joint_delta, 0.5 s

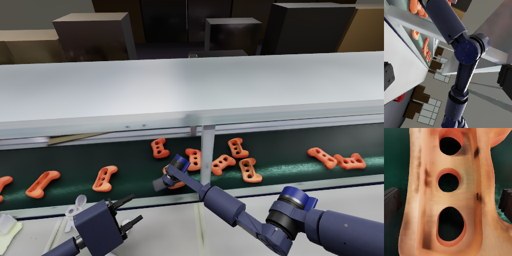R joints -48 118 48 -29 -17 52 35, 568 90 28, 58 6 -81, 34 -93 17, 75. L joints 106 96 -83 -115 -70 49 -36, 325 179 222, 62 -78 -5, 30 18 94, 81. Base. Camera 45 -3 794, 76 0 -65, 0 -100 0

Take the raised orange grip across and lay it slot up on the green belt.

R476476471393525570488507 L500500500500500500500501 B500500500
